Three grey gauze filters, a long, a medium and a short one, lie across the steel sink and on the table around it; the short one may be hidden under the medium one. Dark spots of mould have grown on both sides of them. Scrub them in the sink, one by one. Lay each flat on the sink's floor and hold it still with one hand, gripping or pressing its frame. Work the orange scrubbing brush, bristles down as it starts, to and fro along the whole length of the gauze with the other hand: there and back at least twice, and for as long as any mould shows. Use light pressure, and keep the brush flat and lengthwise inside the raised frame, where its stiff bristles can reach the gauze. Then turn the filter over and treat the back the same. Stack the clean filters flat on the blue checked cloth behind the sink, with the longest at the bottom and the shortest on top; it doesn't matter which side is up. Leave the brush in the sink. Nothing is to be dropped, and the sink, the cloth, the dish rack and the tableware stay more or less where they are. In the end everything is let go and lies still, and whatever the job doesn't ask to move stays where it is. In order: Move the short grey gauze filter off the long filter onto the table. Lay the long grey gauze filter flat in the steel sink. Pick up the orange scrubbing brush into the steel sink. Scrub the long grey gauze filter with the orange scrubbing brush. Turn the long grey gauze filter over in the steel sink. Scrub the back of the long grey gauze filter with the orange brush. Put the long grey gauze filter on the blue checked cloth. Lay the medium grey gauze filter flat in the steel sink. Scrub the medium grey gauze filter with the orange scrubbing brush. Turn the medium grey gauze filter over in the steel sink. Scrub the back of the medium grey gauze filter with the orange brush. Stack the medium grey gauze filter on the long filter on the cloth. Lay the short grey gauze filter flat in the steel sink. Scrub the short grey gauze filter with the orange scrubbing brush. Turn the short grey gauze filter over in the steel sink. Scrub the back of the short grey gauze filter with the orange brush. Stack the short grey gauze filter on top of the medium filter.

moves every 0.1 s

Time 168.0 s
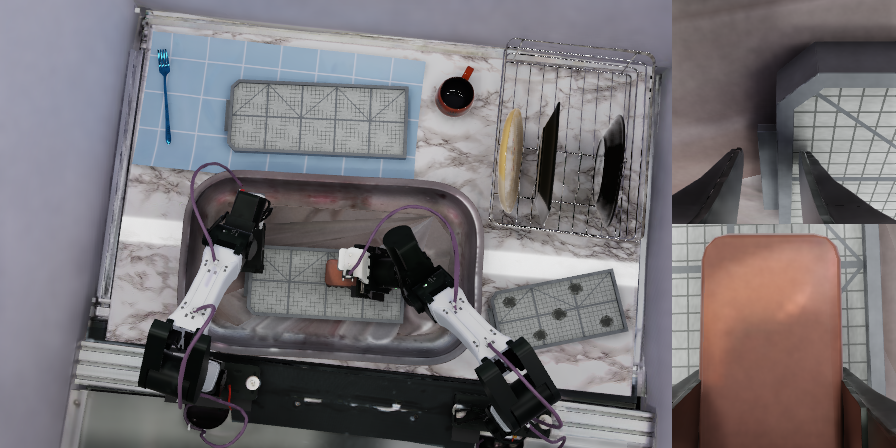C583 R505864273420559502505503600052 L452869277499600509600502496027

R504432520502499502490 L505454496499502497500
R510439530503499502490 L506454493499504497500
R521460545501498501490 L512467484501512494500
R531479556498497501490 L519478477502520492500
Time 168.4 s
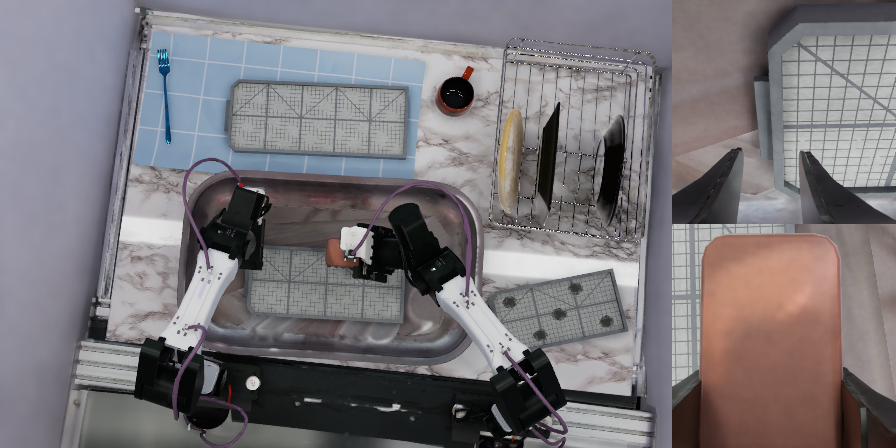C583 R506848284419558506507500600052 L454858278502599514600499493027

R529501553496496500490 L529487472505530489500
R525513541496494500490 L534494469507536487500
R514521519497493501490 L537498471509540485500
R505521508500492503490 L540499476512542483500
